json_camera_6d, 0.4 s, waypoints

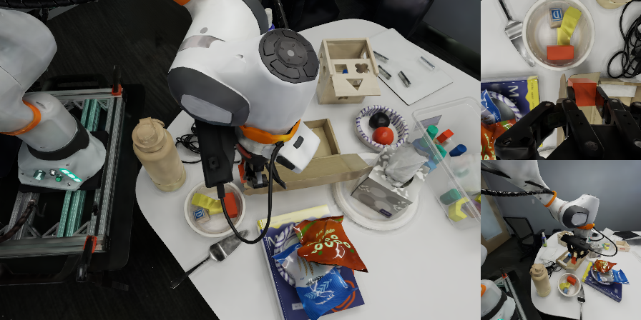R 14 19 642, -12 38 92, -18 -92 36, 28. Camera 804, 0 -45 -89
{"arm": {"position": [0.014, 0.019, 0.642], "rotation": [-0.977, 0.123, -0.174, -0.179, -0.917, 0.357], "gripper": 0.028}}

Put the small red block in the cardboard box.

{"arm": {"position": [0.141, -0.050, 0.732], "rotation": [-0.978, 0.100, -0.183, -0.163, -0.913, 0.374], "gripper": 0.000}}
